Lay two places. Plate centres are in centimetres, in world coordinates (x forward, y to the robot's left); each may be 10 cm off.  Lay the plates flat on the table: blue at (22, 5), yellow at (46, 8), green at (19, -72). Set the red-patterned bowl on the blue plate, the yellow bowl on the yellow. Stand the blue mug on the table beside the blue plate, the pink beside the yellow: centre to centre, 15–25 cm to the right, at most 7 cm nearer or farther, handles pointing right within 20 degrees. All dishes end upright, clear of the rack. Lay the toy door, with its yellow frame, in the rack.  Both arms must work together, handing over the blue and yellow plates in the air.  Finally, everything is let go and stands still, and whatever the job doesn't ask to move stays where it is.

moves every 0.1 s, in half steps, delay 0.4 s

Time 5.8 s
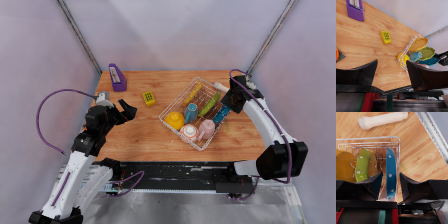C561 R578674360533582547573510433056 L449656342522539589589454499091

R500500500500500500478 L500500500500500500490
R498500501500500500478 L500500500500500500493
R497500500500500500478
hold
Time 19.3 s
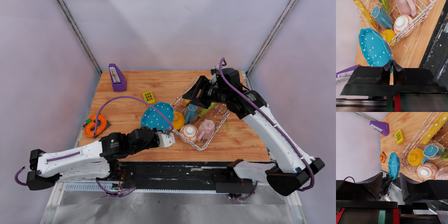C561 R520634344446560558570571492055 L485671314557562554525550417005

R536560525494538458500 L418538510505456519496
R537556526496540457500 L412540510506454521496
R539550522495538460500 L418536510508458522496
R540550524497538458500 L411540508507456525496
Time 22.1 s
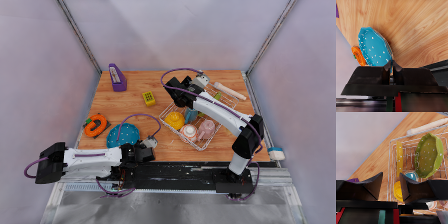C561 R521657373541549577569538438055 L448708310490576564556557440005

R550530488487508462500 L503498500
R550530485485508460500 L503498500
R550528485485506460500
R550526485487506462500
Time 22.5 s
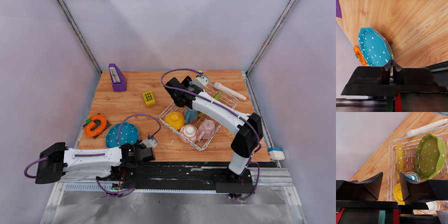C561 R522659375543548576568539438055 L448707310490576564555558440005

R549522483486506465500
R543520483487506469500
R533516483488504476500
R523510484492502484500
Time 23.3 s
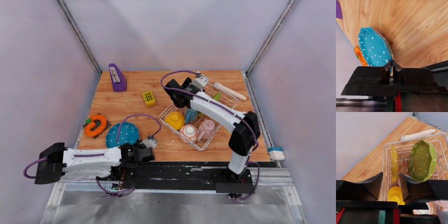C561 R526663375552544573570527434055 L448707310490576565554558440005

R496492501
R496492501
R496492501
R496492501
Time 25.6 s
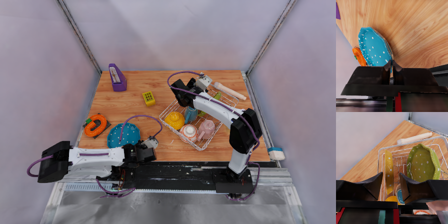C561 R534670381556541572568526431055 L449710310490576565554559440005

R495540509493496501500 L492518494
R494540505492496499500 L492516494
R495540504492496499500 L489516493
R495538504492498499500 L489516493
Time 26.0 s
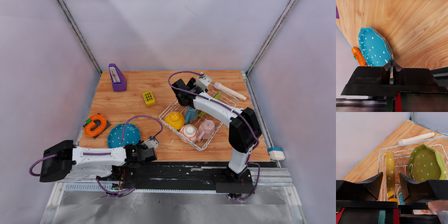C561 R534671384556541572568527432055 L449712310489576564554559440005

R495534504492498499500 L492514494
R497524503 L499510496
R498510501 L502508496
L499508496
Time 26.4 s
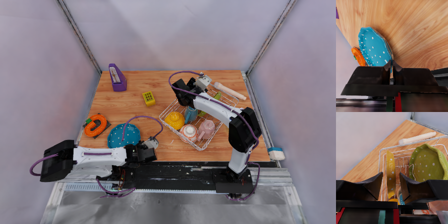C561 R534673384555541572569526432055 L448713310488576564553560439005

R502494499 L501508494
R502494499 L501508494
R502494499 L501508494
R502494499 L501508494
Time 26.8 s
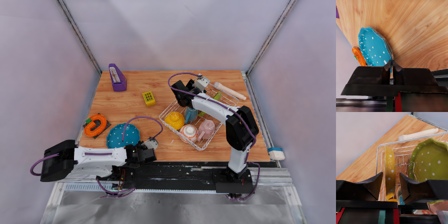C561 R533677385555544571570523432055 L448713310487575564552560440005

R502494499 L501508494
R502496499 L501508494
R502494499 L501508494
R502496499 L501508494
R502496499 L502508493
R502496499503500500460 L497504497495500497539
R502496499503500500460 L494498502495500497539
R500494500503500500460 L489492506495500497532
R500492500503500500478 L497500500487500490500
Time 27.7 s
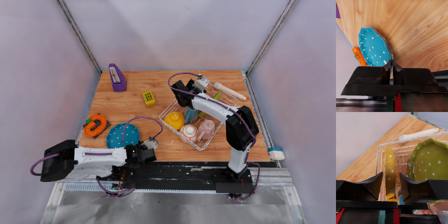C561 R533677385555544571570523432055 L448713311487575565552561440005

R500492500503500500478 L503504495485502491500
R500492500503500500478 L509504492486504493500
R498492501502498499490 L514506491488504495500
R498492501500494497490 L514506491489504493500
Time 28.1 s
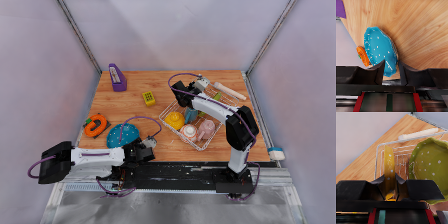C561 R534677384555544571570523432022 L445711313485572568551564443042

R503470497 L525482480489502493500
R506450495 L537460470488502492500
R511422491 L561428468489506486500
R515394487 L580406465488510482500
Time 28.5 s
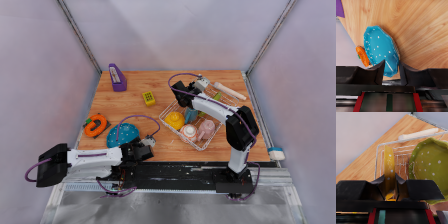C561 R534677384555543571570523432022 L444711313486573567551563442042

R524350483 L583392468486514480500
R524356488508504501490 L551426471487510487500
R530330489514506501490 L550422472484514487500
R525358495518506503490 L524456475485510494500
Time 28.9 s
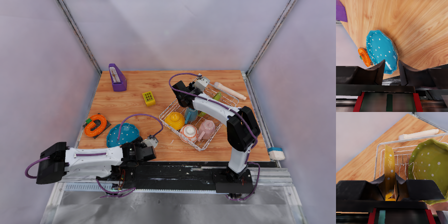C561 R534677384553545572572520434022 L450704312491574567551561439042

R534340482522502508490 L543436493490518488500
R530362486523502509490 L533456496492516491500
R541332474526500513490 L544440510496524485500
R534346482526500510490 L535452505497520487500
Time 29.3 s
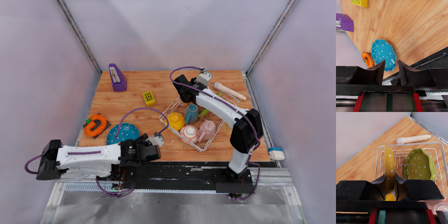C561 R536666381553549570574514434021 L460691310501575566552556436042

R526362491529502510490 L531462503496516485500
R529368482530498514490 L536460509497516484500
R532386473527492517481 L542456520499520483500
R536390462524488517482 L551442531502522477500
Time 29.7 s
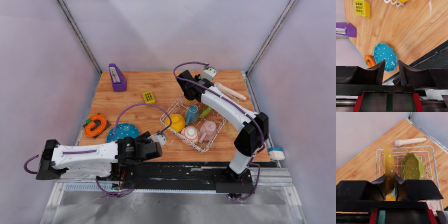C561 R539658377551550569575513435020 L464685311507575566548555432042

R515412475520480525482 L561428540507528474500
R483432496518472532490 L568418545510534471500
R461458516515472531490 L566424539508534472500
R434484536512470534490 L568422542510536471500
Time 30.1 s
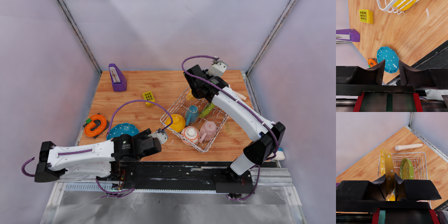C561 R544645372547548574577519439018 L466681314512574566545555430042

R417490547512468537490 L572418544513540471500
R415482551513470538490 L571416545514538470500
R412476554516468541490 L576408549517542468500
R409474556517468543490 L580402551521544465500
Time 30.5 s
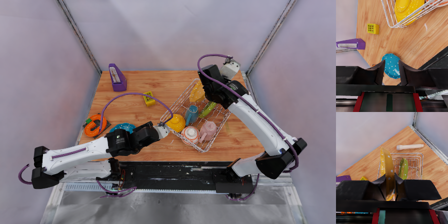C561 R547639366536551578581525447018 L470674321523570568542556428042

R411478555517468543490 L578400547521544465500
R405478555517466543490 L580394551523546465500
R402474557517464546490 L584392552525548464500
R405468557518466544490 L581398548525546467500
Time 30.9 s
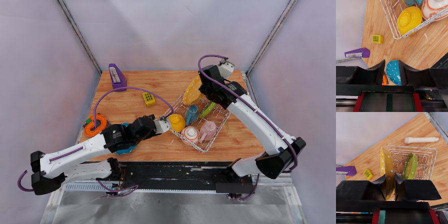C561 R539643368518558580585532458018 L475667329536565567536557426042

R400464558521464548490 L584412555523544468500
R396462557521462550490 L588424560523544468500
R401456553521464548490 L584432558523538471500
R398452552522462549490 L570436535520532474500
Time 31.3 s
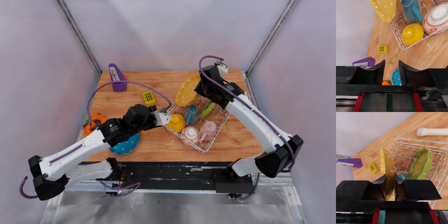C561 R533648369503562579586539467018 L480660337548557567532560426042

R400448551522462549490 L557430513518528475500
R403446549522464549490 L544428500517522476500
R417440544524472542490 L536432499513518479500
R425436541523474541490 L530438499512514480500
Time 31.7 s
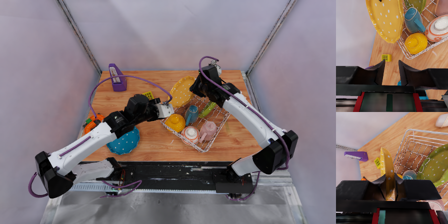C561 R526652372485564576584548476018 L486659347558552563526561425042

R430434537525476539490 L529440497510514481500
R431432539525476539490 L524446498509512482500
R435436538523478538490 L519458498507510486500
R437436536522478536490 L510478497504506492500
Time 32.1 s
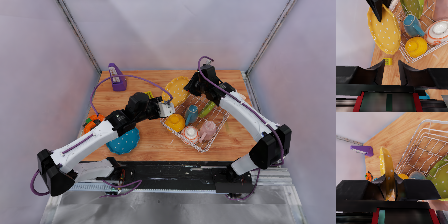C561 R519655374471563572581556484018 L489657348562549561524563426042

R437436534522478536490 L505494496
R437434534522480536490
R443434531521482535490 L497506500
R449432529521484532490 L497506500
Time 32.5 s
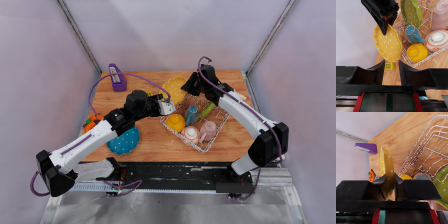C561 R516656375463560570578561489018 L492650348569541560525564427042

R455430527521486532490 L497506500
R459428526521490529490 L497506500
R459428526521490529490 L497506500
R461428525520490528490 L497506500
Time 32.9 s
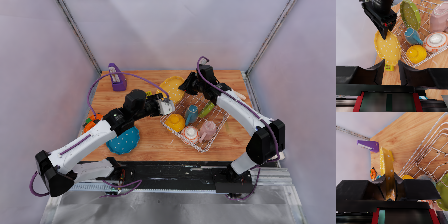C561 R513657376457559568576564492018 L493649348570540559525564427042

R461430525520490528490 L497506500
R468434524519492523490 L497506500
R474436522521494519490 L497506500
R482438520520498515490 L497506500
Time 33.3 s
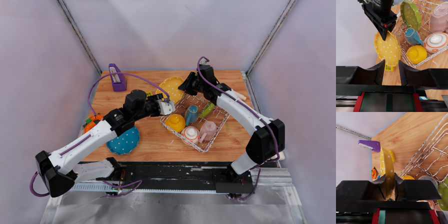C561 R512656377454557568575566494018 L493649348570540559525564427042

R488446517519500510490 L497504500
R495460512514500507490 L497506500
R498478507510500502490 L497504500
R501494502 L497504500
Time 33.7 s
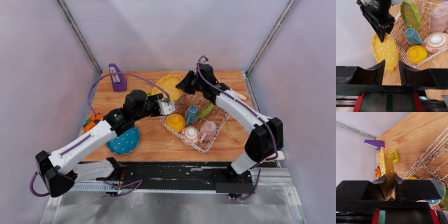C561 R509654378449553567570571497018 L493649348570540559525564427042

R504502499 L499504498
R506504498 L499504498
R505504496
R505504496
